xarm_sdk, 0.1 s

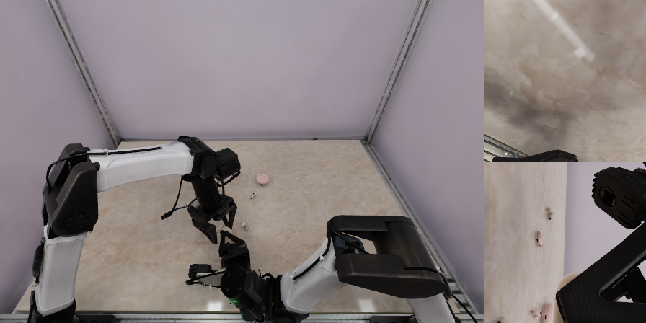R 189 40 85, 91 37 -16, 16 4 99, 42. L 211 56 94, -31 -22 -92, 77 -62 -11, 54. Camera -153 -16 674, 75 2 -67, 1 -100 -2
right.set_servo_cartesian([188.8, 39.9, 84.5, 99.3, -1.0, 111.8])
right.set_gripper_position(400)
left.set_servo_cartesian([210.6, 55.7, 93.8, -173.3, 21.5, 53.6])
left.set_gripper_position(515)

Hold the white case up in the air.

right.set_servo_cartesian([194.2, 46.7, 87.4, 98.7, -1.8, 111.8])
right.set_gripper_position(392)
left.set_servo_cartesian([210.8, 56.7, 91.8, -173.5, 21.4, 53.3])
left.set_gripper_position(121)
